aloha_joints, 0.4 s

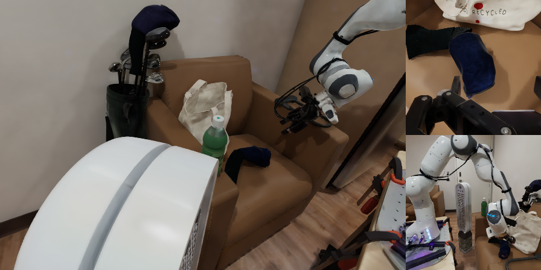R joints -14 38 -8 -126 105 144 32, 521 -139 5, 52 34 -78, 51 -86 -4, 87. Camera 268 662 483, 53 -61 -59, -70 -71 9
[-0.241, 0.668, -0.137, -2.202, 1.829, 2.521, 0.552, 0.99]

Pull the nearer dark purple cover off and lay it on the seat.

[-0.249, 0.632, -0.138, -2.243, 1.788, 2.506, 0.580, 1.00]
